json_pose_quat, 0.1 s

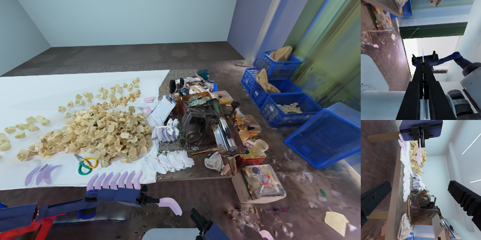R 332 -46 125, 72 69 -7, 11 -1 99, 82. L 380 110 121, -11 -99 -1, -1 -1 100, 1. Base. Camera 292 2 739, 66 1 -75, 0 -100 -1
{"right": {"position": [0.332, -0.046, 0.125], "rotation": [0.241, 0.316, 0.660, 0.638], "gripper": 0.082}, "left": {"position": [0.380, 0.110, 0.121], "rotation": [0.702, 0.711, -0.042, -0.033], "gripper": 0.001}, "base": [0.000, 0.000, 0.000]}

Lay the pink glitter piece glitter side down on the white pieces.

{"right": {"position": [0.307, -0.025, 0.151], "rotation": [0.253, 0.261, 0.659, 0.658]}, "left": {"rotation": [0.702, 0.711, -0.043, -0.032], "gripper": 0.000}, "base": [0.000, 0.000, 0.001]}
